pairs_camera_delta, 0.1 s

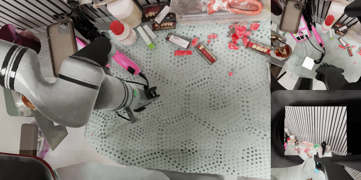R 374 -30 401, -6 -70 71, 89 -36 -27, 66. L 27 28 704, 32 11 94, 87 -43 -25, 6. Camera 727, -32 -10 -94

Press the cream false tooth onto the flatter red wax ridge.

L: position x=-21 y=+1 z=+5 rotation rx=+0.3 ry=+0.3 rz=-0.2 grip=-3
